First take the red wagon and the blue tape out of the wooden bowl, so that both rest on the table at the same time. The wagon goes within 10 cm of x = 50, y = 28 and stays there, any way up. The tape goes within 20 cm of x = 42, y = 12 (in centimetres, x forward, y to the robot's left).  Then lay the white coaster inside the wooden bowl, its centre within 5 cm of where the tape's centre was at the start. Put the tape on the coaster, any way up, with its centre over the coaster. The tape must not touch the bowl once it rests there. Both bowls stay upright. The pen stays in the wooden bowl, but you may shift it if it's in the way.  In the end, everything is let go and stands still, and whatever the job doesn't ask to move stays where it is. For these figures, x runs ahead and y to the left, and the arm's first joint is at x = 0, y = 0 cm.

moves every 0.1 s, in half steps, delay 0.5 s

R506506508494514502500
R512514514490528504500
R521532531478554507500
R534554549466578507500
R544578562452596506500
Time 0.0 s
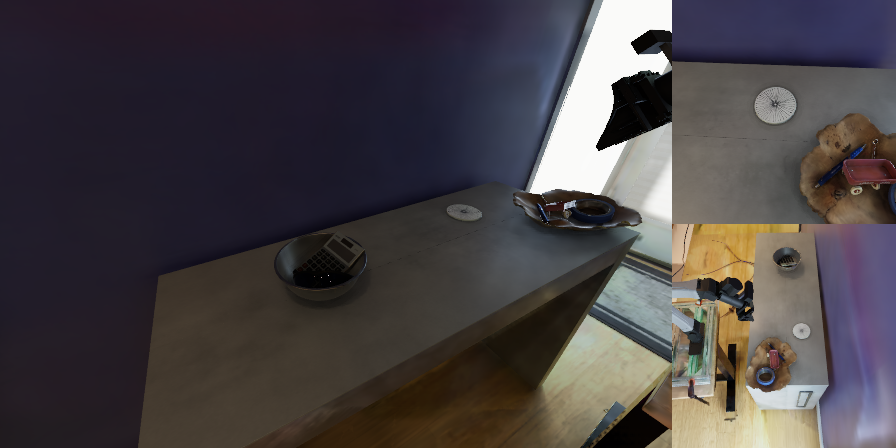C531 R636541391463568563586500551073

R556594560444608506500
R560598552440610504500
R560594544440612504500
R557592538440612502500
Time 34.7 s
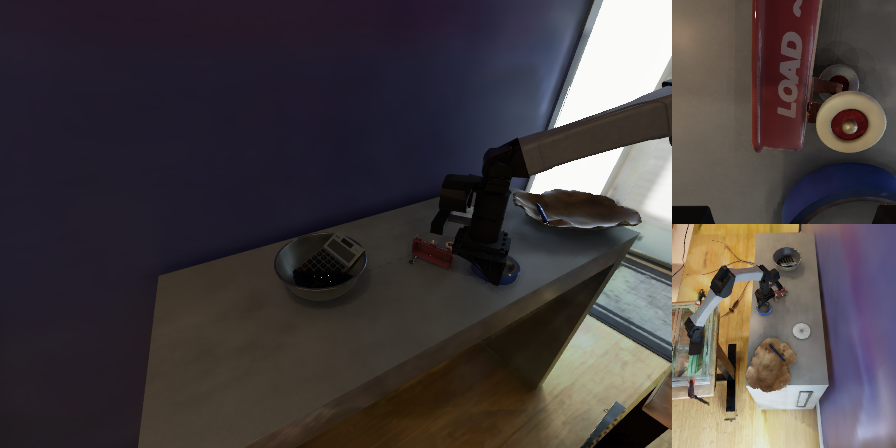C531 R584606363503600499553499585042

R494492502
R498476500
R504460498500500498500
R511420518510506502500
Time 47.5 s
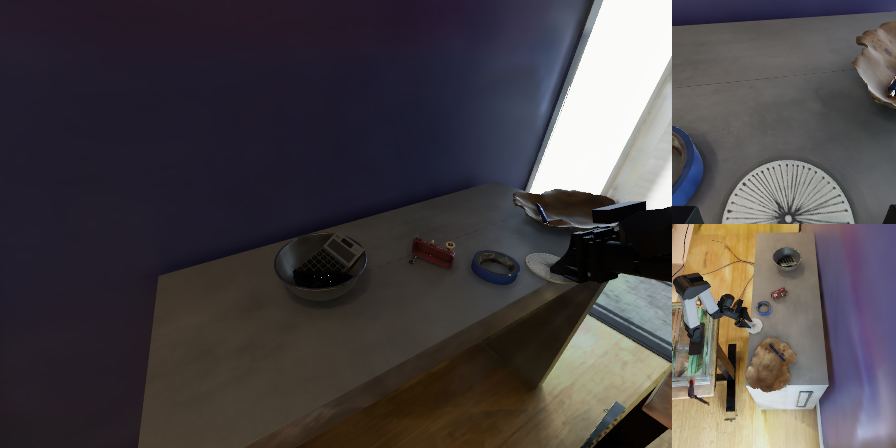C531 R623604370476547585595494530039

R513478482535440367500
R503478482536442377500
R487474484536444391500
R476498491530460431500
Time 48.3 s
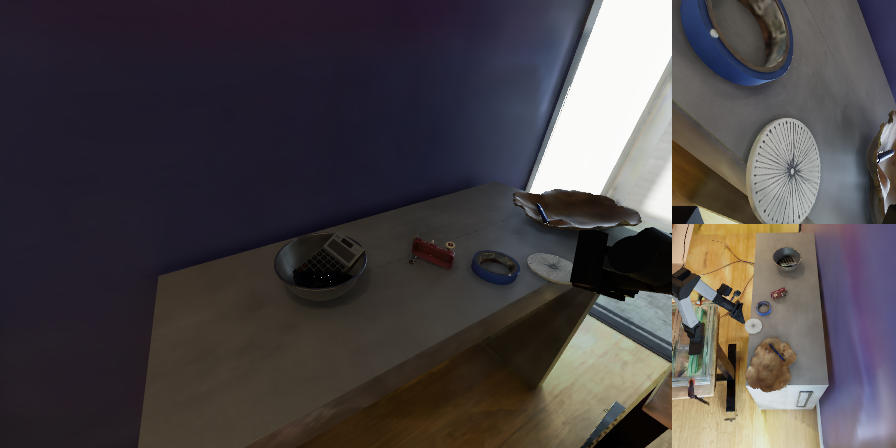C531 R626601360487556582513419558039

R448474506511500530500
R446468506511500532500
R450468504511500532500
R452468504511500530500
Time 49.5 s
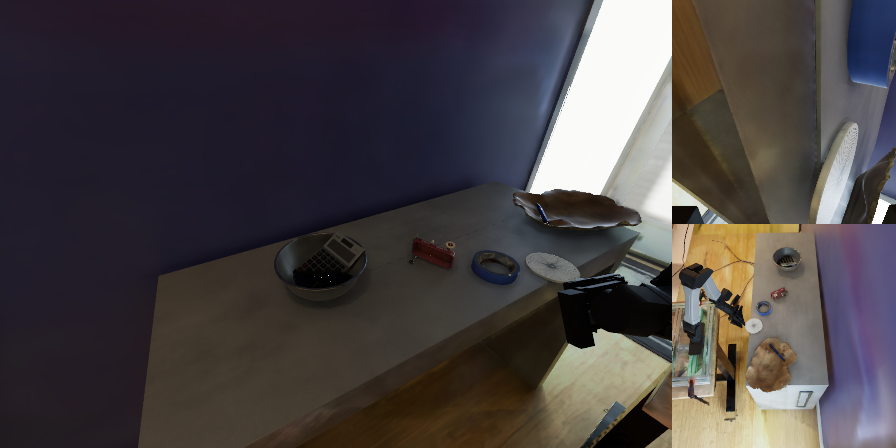C531 R626609360490552585487415551039

R512504500
R512504500
R512504500
R508504500
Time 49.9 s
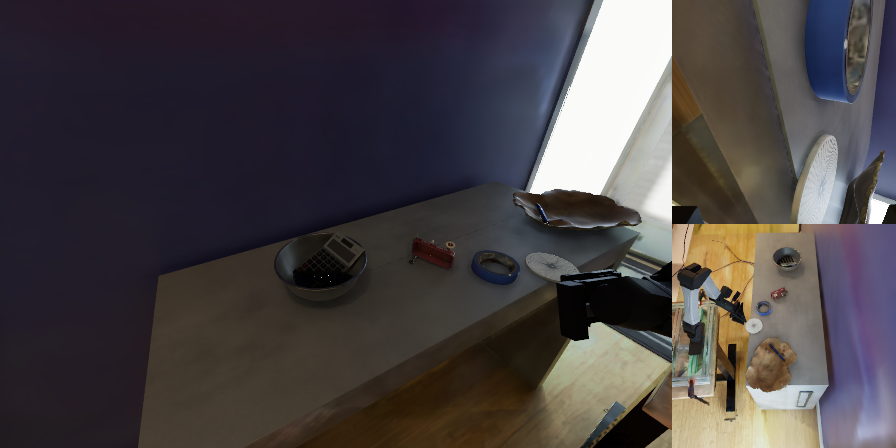C531 R623607360487550586492413549039

R504504500
hold
hold
R493500514
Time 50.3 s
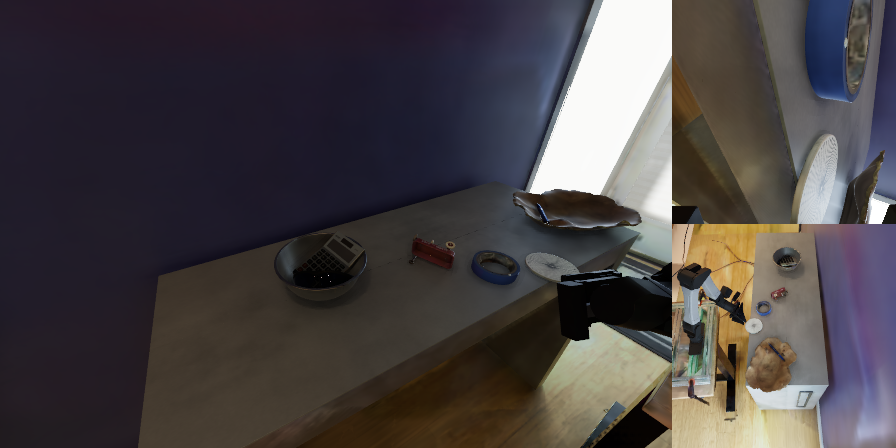C531 R623607360487550586492413549039

R485496529498496498500
R481494537
R483496541
R487498532498498502500
R489500524
R491502514
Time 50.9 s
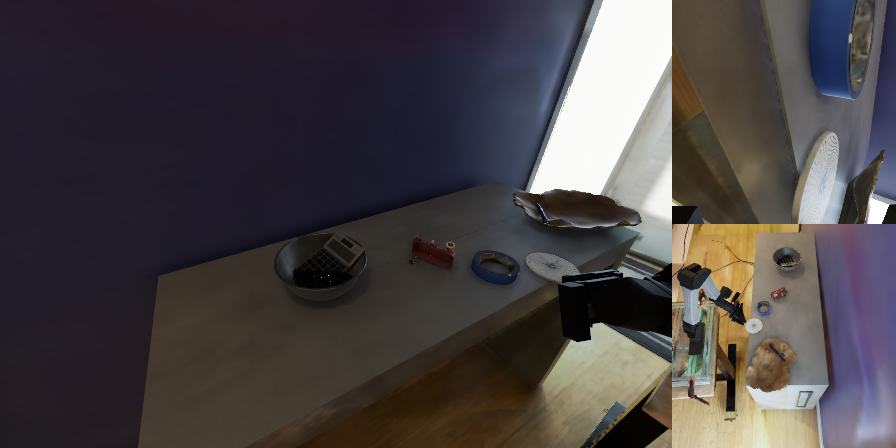C531 R623607361488550586490413549039

R492502506
R494504502
R494504502
R494504502
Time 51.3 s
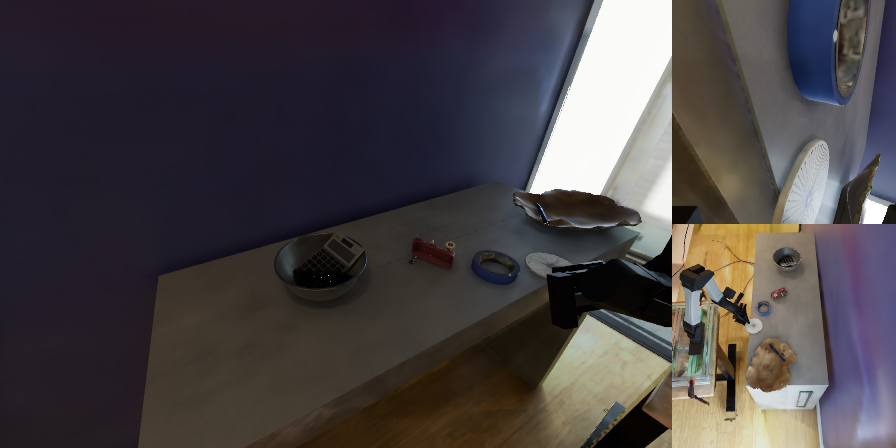C531 R623606367488550586490413549039

R496504502
R496504502
hold
hold
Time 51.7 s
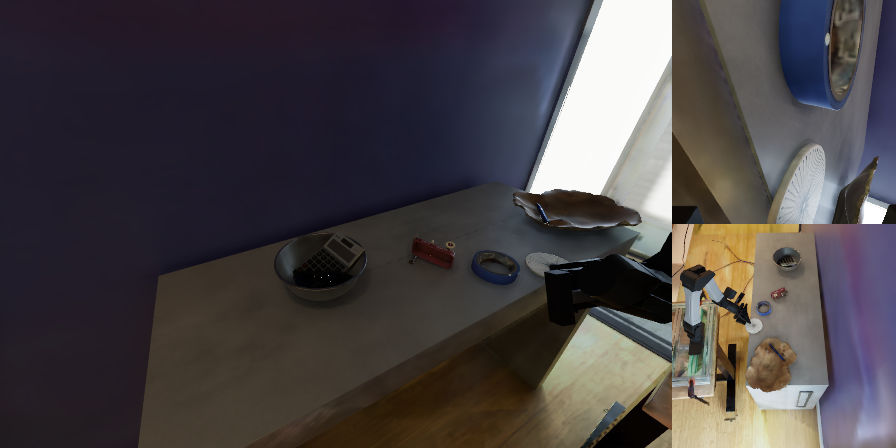C531 R622606367488549586490413548039

hold
hold
R504490500500502496495
R506480502500502494495
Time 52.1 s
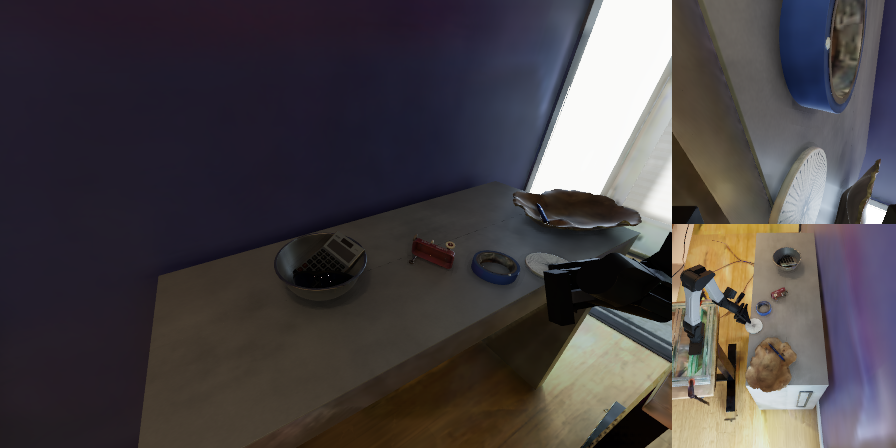C531 R622606368487550585490414550039

R506466504500502494487
R504458506500502494493
R504456508500500494480
R504460508500500492491
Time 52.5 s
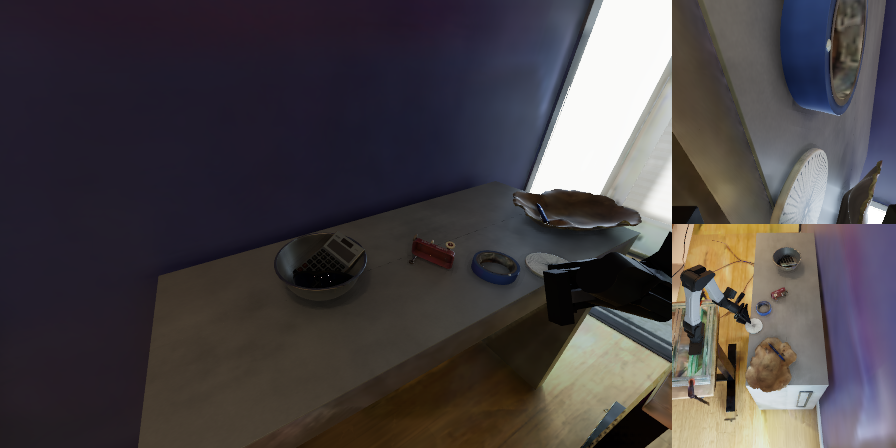C531 R622606368487551585490414550038

R506460508500500490482
R510460506500500488491
R512452504499500486493
R516446499497502482494
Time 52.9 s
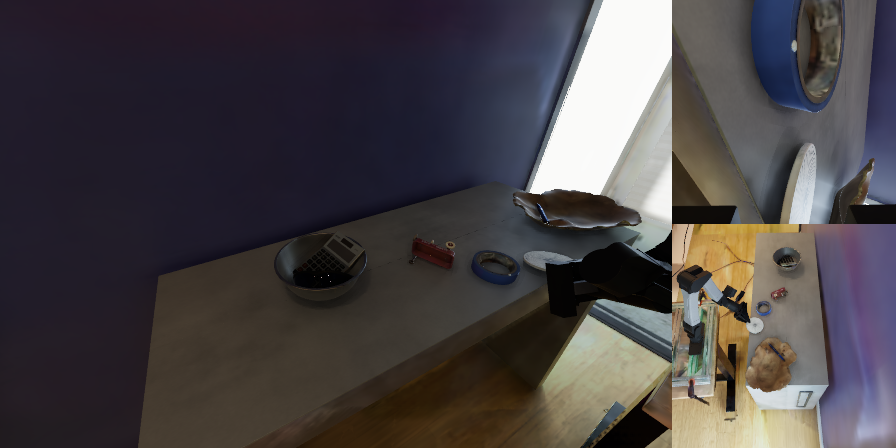C531 R621601368486551585492414550018

R510414496499502486495
R502382492502502490495
R523374519500496492495
R550382548498492490495
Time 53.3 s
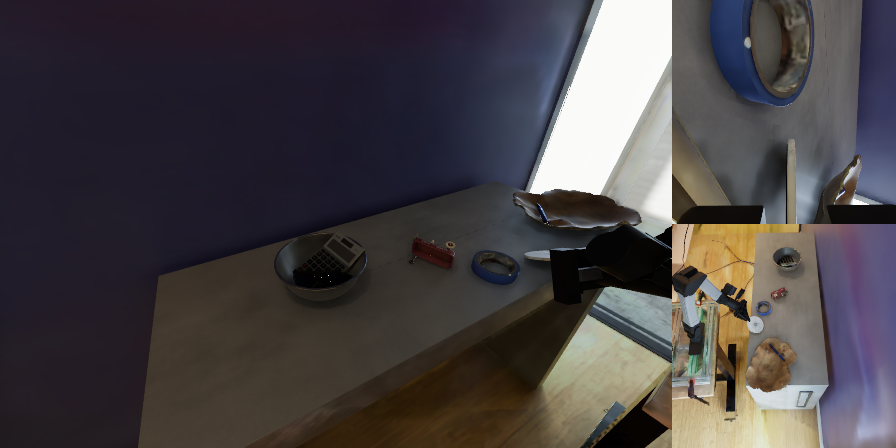C531 R622595369486551585492414550006

R587424587500490490495
R608464610502490490495
R616500614501488486495
R602502616500486488495
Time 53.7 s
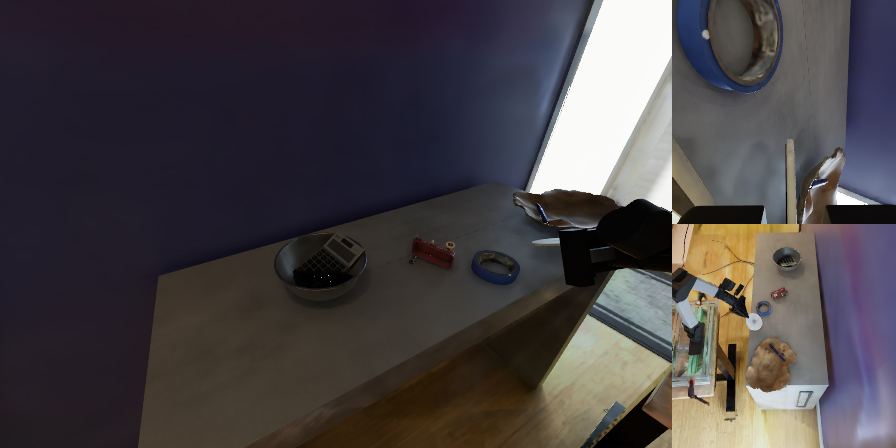C531 R622580369486552584491415551006

R592490621504484496495
R589480625506484502495
R593478627510486502495
R595478629510488500495
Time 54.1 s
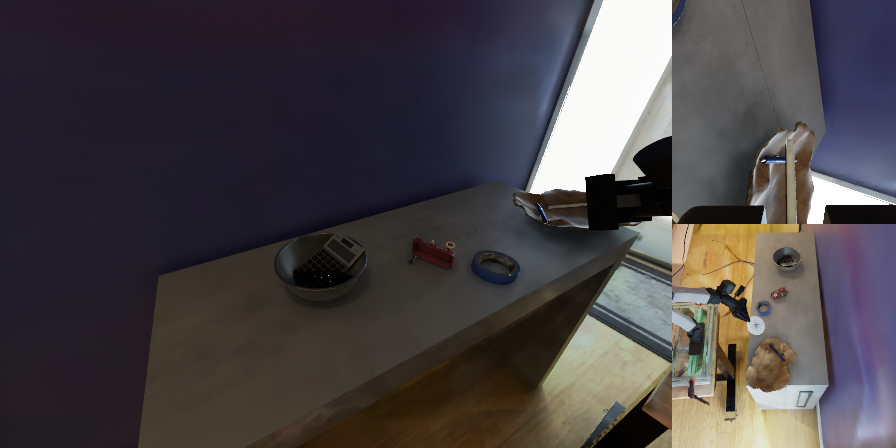C531 R642571385490553584494415553006

R580500621510490500495
R566504620514492501495
R529522589518492501495
R504536562518494501495
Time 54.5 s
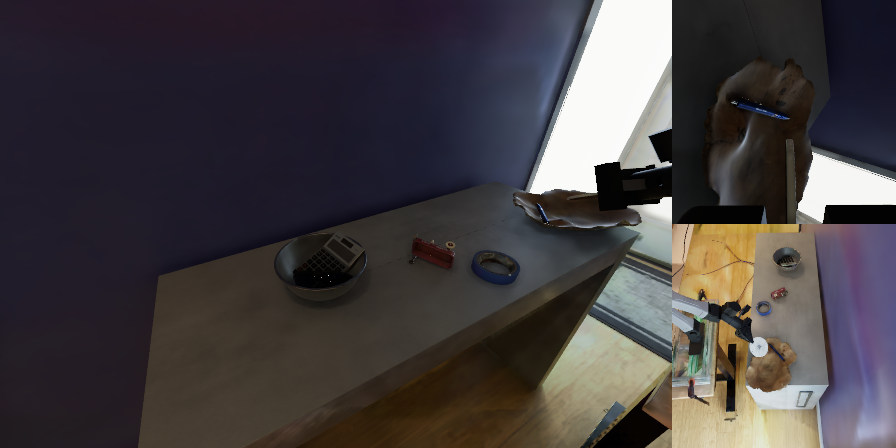C531 R665572404495555584497416555006

R489540538516494501495
R489544522510494502495
R492540508506496500495
R492532506502498500495
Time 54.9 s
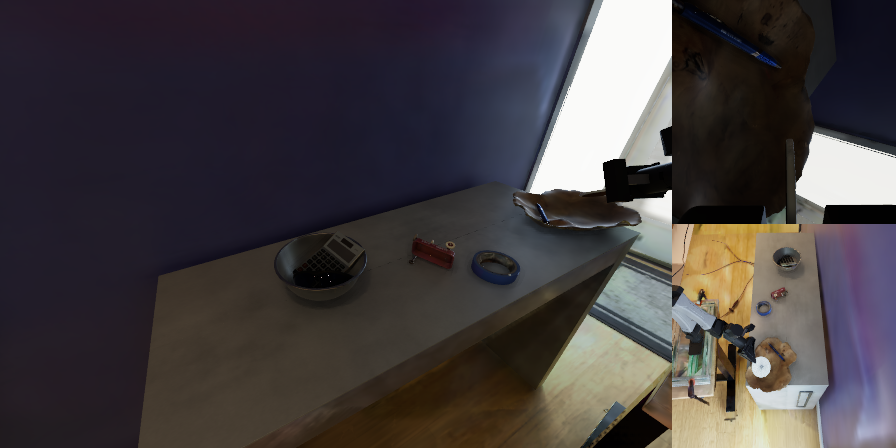C531 R682580417498557582498418557006

R492514506
R492504508
R494502508
R496504506
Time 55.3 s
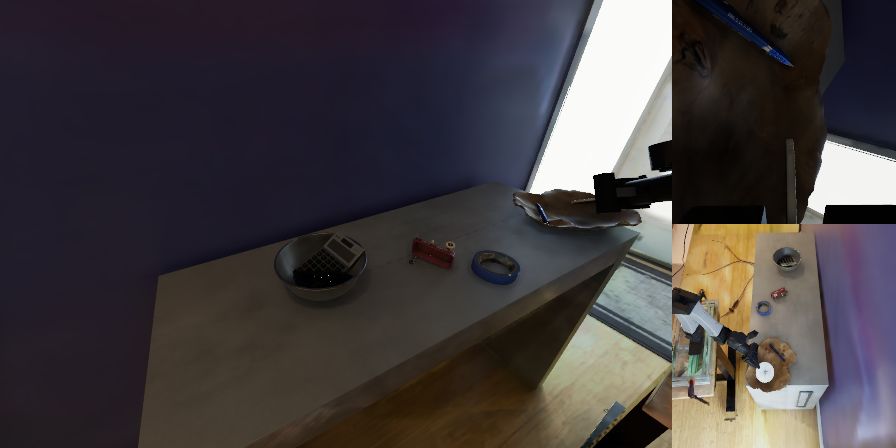C531 R681588419496556583497417556006

R496506504
R494508504
R496506502
R498504502
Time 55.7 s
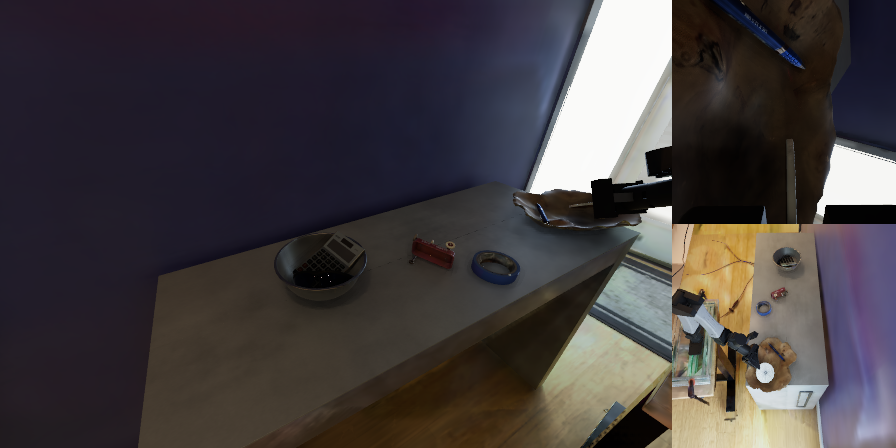C531 R681589420496555583497417555006

hold
hold
hold
hold
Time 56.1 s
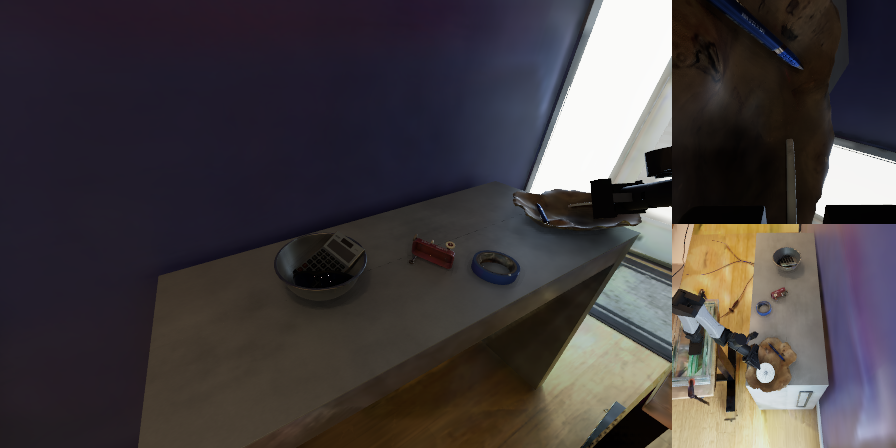C531 R681590420496555583497417555006

hold
hold
R502512492488500498514
R503524484478500497506
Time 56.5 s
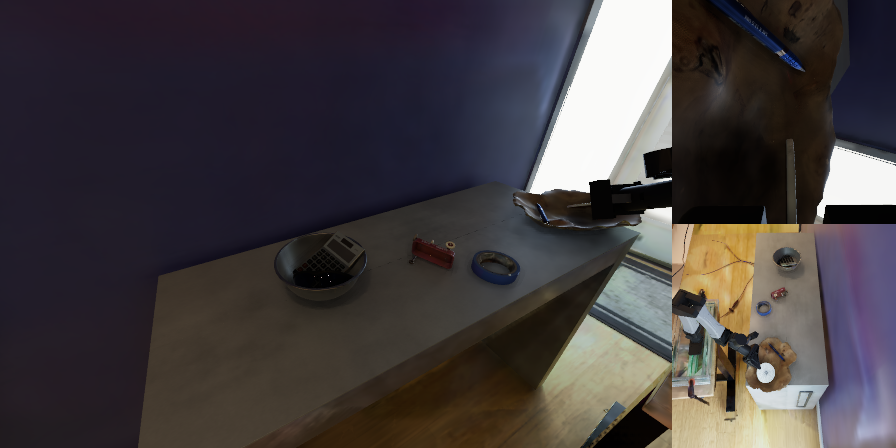C531 R681590420495555583497416555006

R503528480468500497511
R503526478462500497500
R501520480460500497510
R501516478458500498500
R501514478458500498509
R503514476458500500506
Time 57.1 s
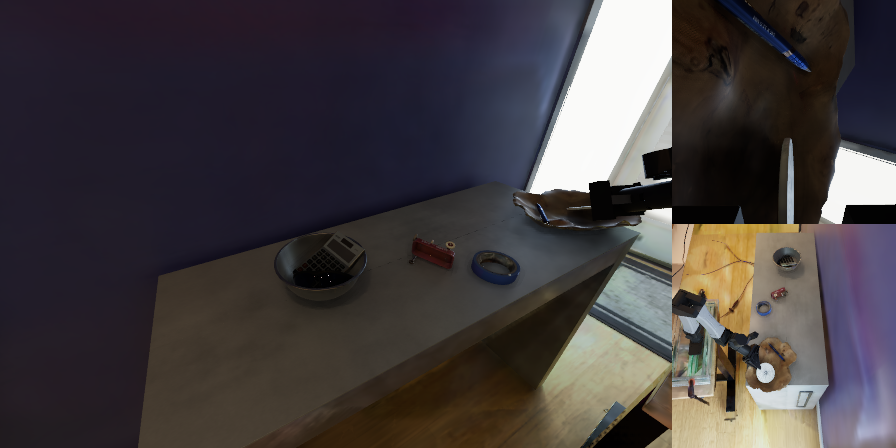C531 R681593419496560580497420559011

R503514476460500499507
R503518476460502499500
R501520478464500501500
R501524478466500501500
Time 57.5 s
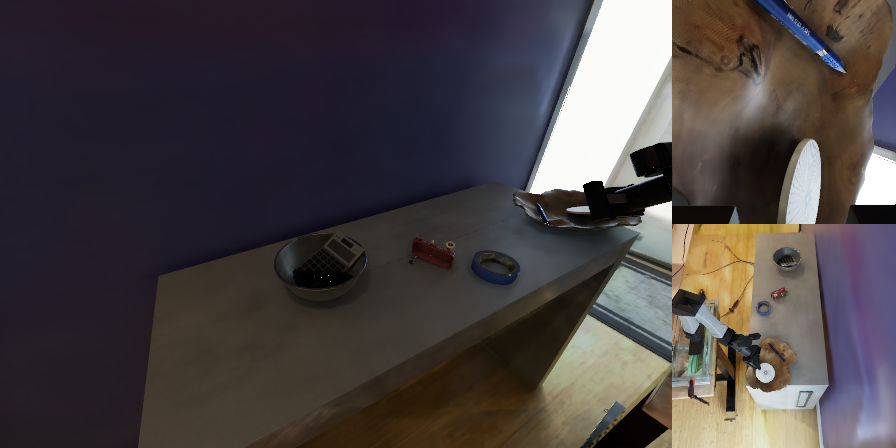C531 R681596418497572569495431572023

R503522472472502501500
R501514470478500503500
R503506462482502503500
R502498458484502503500
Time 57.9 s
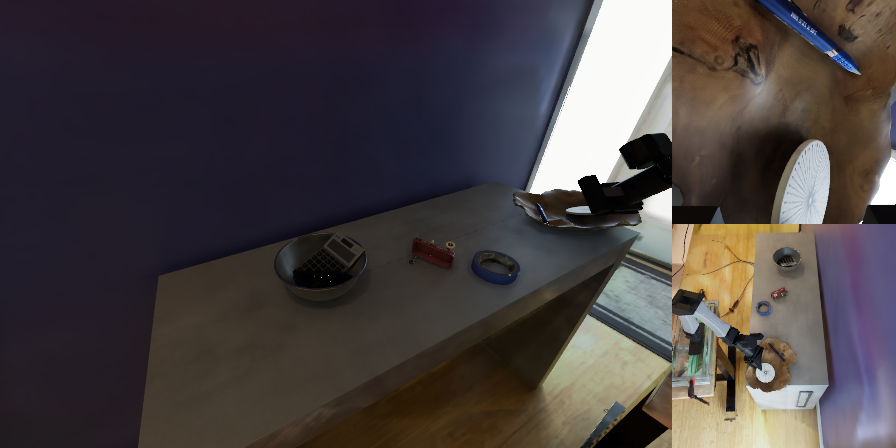C531 R681595419498580560494440579029

R504476442484502503500
R505456426484502503500
R511422416484508503500
R513410407480514503500
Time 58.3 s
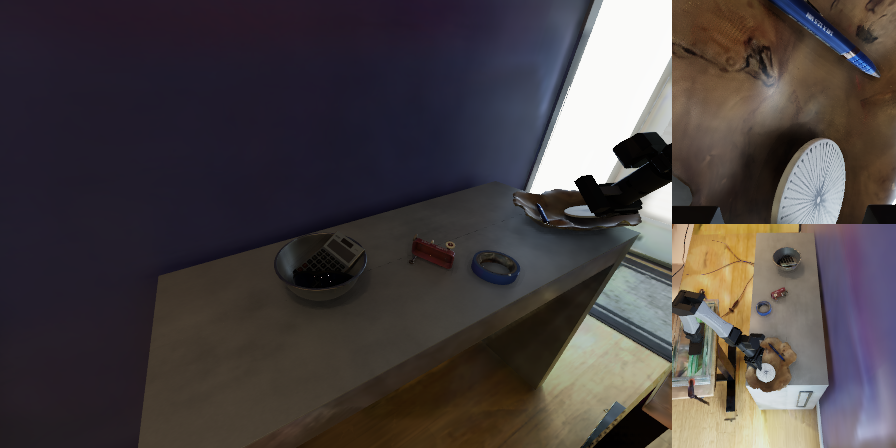C531 R681597417498584554493446584029

R468426399472526505500
R422438399468536507500
R376464396464540507500
R368484389462546505500
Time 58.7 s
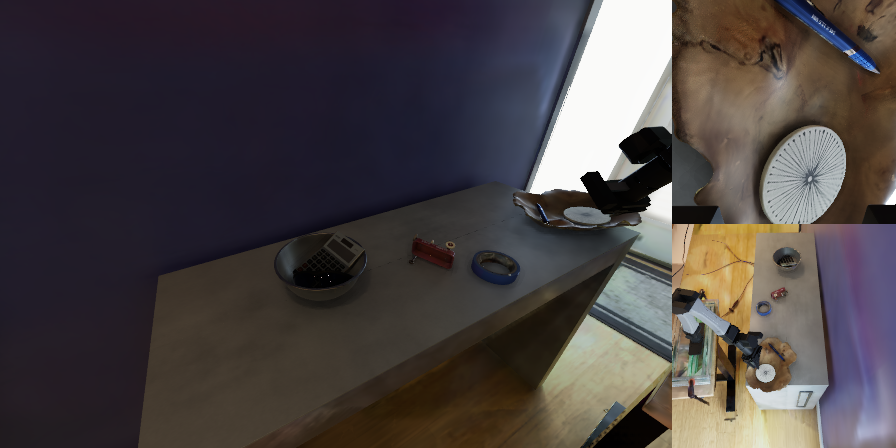C531 R681590413498584554494446584029

R378502384458552502500
R386514384456554498500
R390510386456554496505
R388502390460554495505
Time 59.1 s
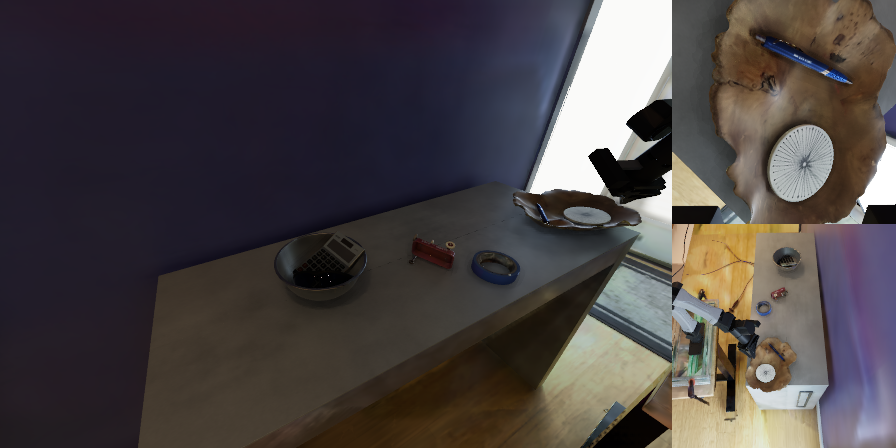C531 R667578404497587549502451587029

R386496394460552495500
R384494394460550493500
R384494392458548494500
R384494390456548494500
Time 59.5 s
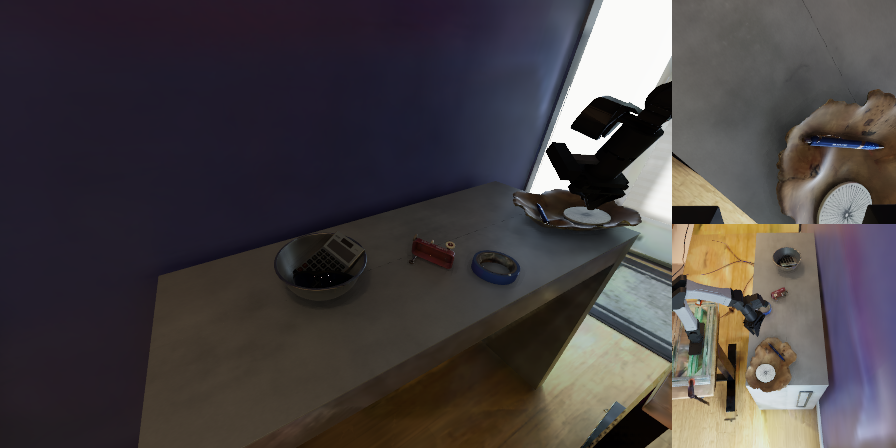C531 R639578392498594534516467593030

R386494392458544494500
R388494396458542492500
R405506413464536493500
R421518429470528495500
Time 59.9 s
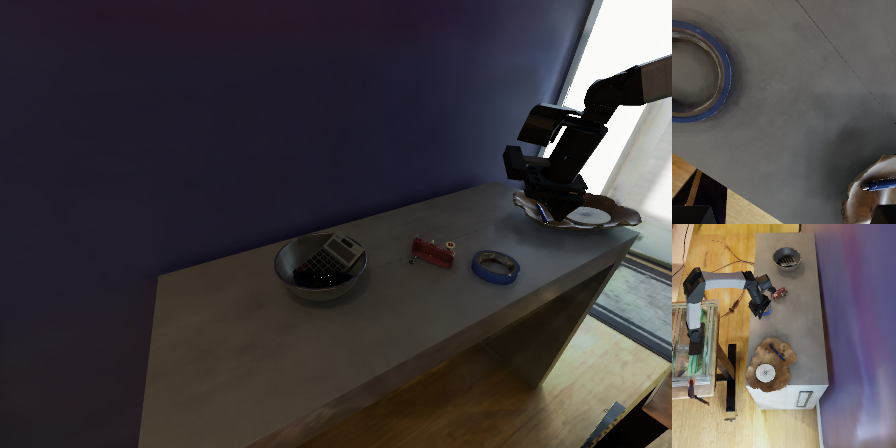C531 R613578381501598522533479592033

R472526447476520491500
R507528462482514487500
R527516473485510485500
R529508481488508486500
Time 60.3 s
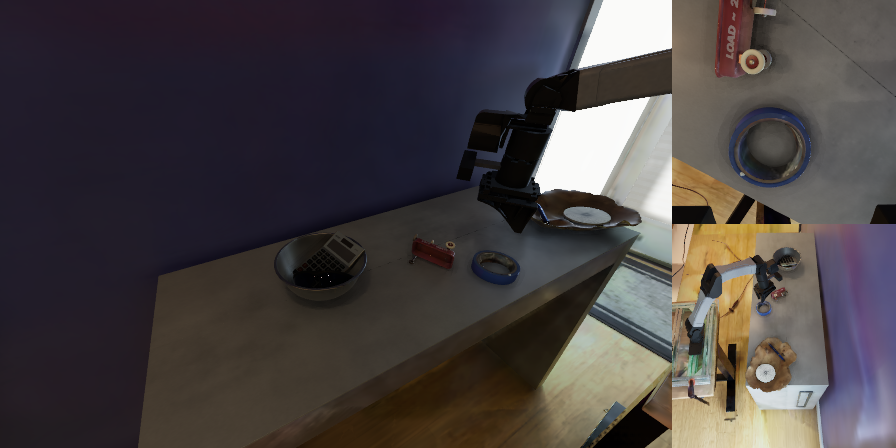C531 R586579371497600510547493588033

R529508483488506486500
R531508483488504486500
R529508483490504486500
R531508483490504486500
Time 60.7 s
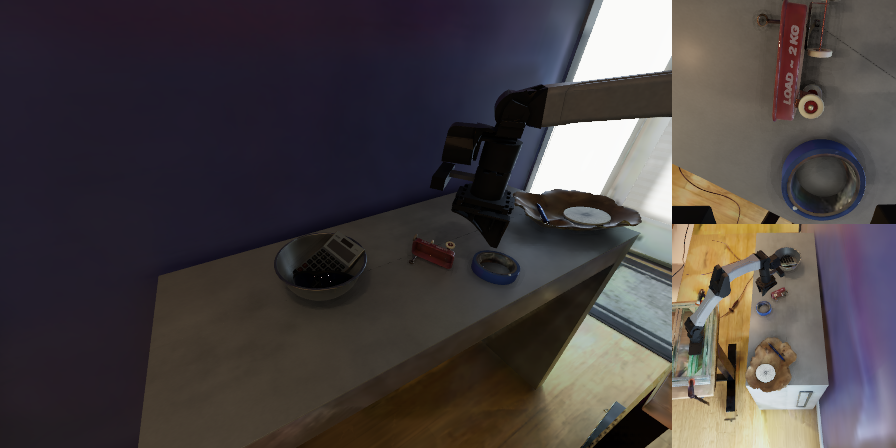C531 R578583366496600505551498586033

R529508485490504486500
R526508487492504488500
R518504493494502492500
R510502500
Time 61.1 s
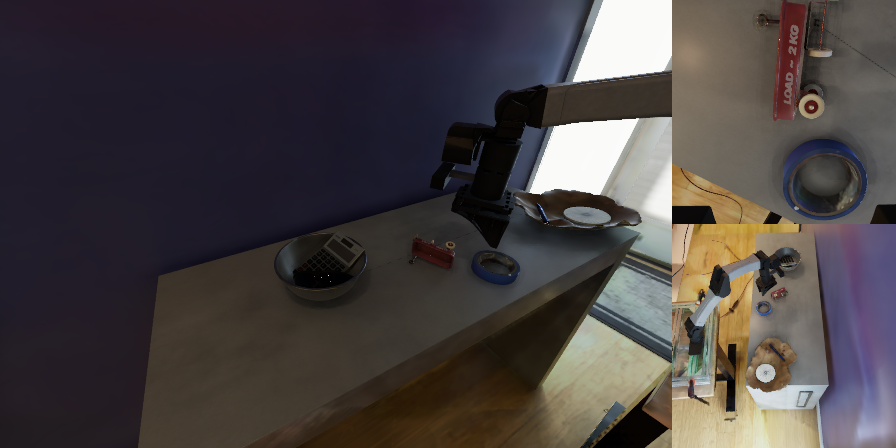C531 R578583366496600504552499585033

R504500502
hold
hold
R496500502
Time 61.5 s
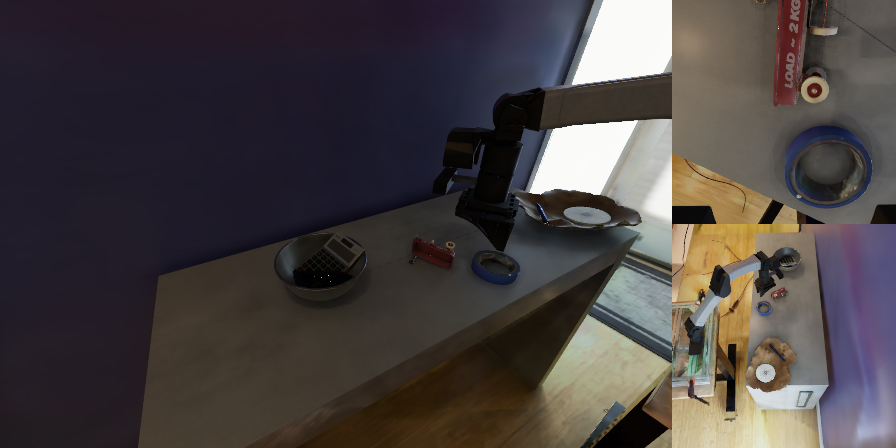C531 R581584363502600500553499585033

R496500502
R496498502
R496498502
R496498502
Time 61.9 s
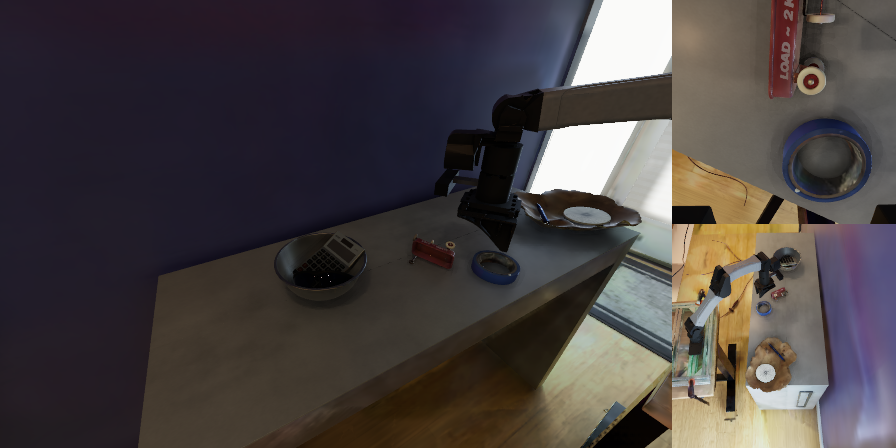C531 R582584363503600499553499584033

R496498502
R496500502
R496500502
R496498502
R496498502
R496498502
R496498502
R496498502
R496496502
R488514506504500506500
R478530509506500510500
R480568509504500510500
R486598506504500506500
R492600502
R492592502502500504500
R494572502
R500554500502500500500
R502534498
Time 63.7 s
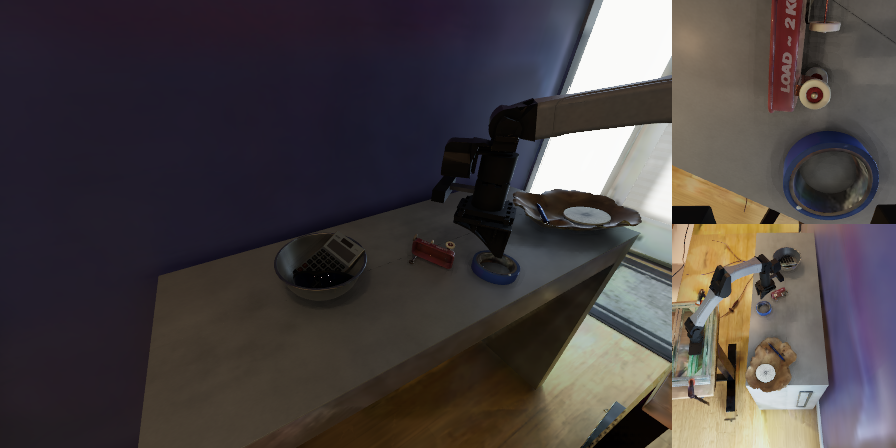C531 R582592364502600499554500584033

R500520498
R502514498
R504512498
R506512496
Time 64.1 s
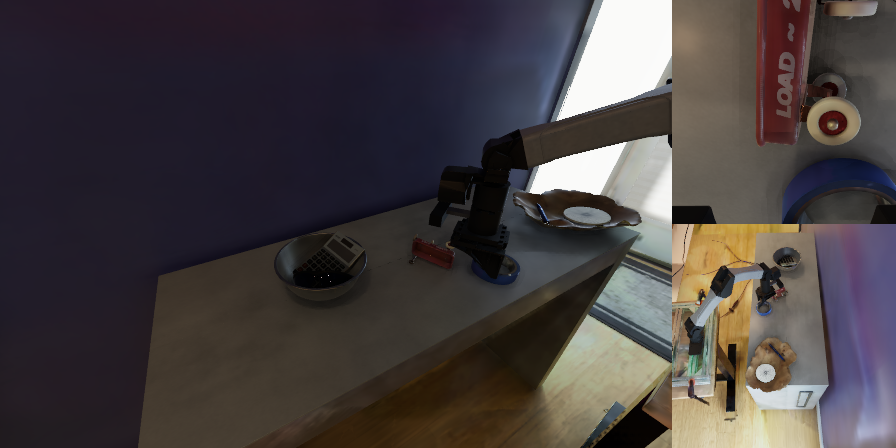C531 R582603364502600499554500584033

R506510496
R504506498
hold
hold
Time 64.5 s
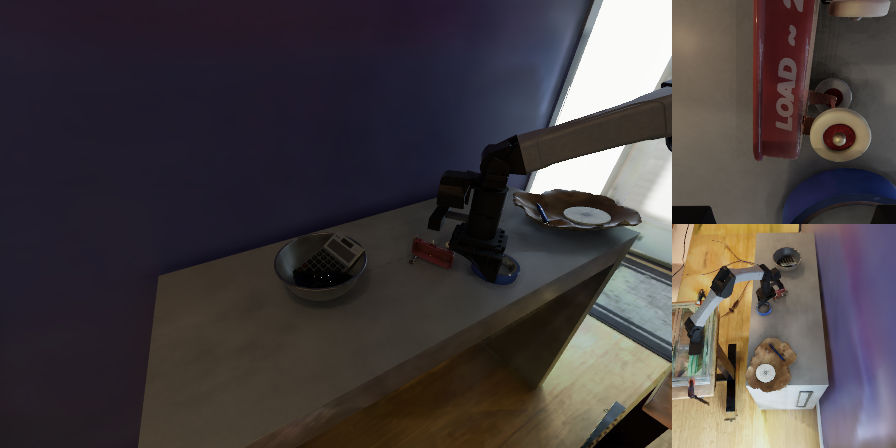C531 R582605364501600500554500584033

hold
hold
hold
R502498500500500500467
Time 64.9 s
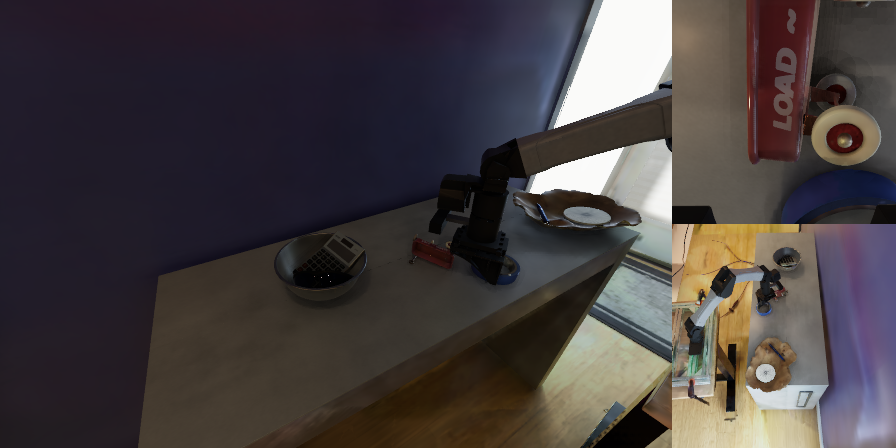C531 R582606363502600499554500584033

R502498500500500500467
R500498500500500500480
R500498500500500502490
R500498500500500502490
